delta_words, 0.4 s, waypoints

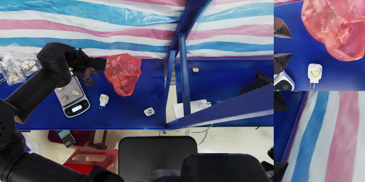R 596 793 311, -32 58 75, 92 2 38, 108. L -222 854 269, 5 100 0, -19 1 -98, 36. Camera 951, 0 97 23, 100 0 0

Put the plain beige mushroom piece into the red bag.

L left 93 down 11 near 59 cw 8 tipleft 3 open 11
